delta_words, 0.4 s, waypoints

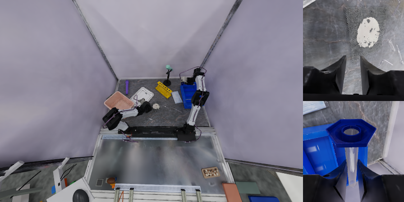R 406 810 685, -30 87 39, 7 -39 92, 19. L -43 906 402, 31 75 59, 79 -55 28, 27. Camera 955, -3 87 49, 100 4 0

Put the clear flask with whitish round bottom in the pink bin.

R right 21 down 23 away 22 tipaway 2 cw 2 tipleft 8 close 19 L right 0 tipaway 0 close 1
